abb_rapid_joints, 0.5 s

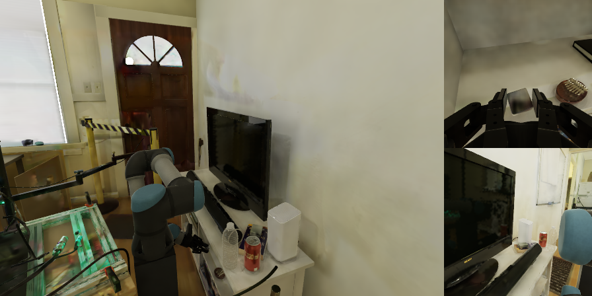R joints -265 -174 -122 -7 38 130, 304 275 -212, 82 -27 -51, -31 -95 1, 34. Camera -44 -722 676, 40 88 -25, 91 -42 0
MoveAbsJ [-264.7,-174.2,-122.2,-7.4,37.8,130.1], vmax, fine, tool0;
g_MoveTo 33.8;

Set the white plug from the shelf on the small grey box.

MoveAbsJ [-259.0,-152.5,-124.6,-43.6,54.3,154.5], vmax, fine, tool0;
g_MoveTo 0.0;
